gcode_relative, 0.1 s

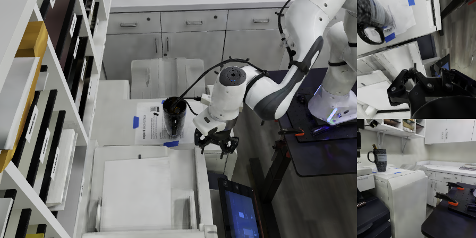R 563 282 107, 9 5 -100, -94 34 -6, 62. Camera 746 868 1055, -7 -62 -78, -99 11 0

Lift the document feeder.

G91 G1 X5.7 Y3.9 Z-8.4 A-0.7 B0.0 C2.9 S62.0
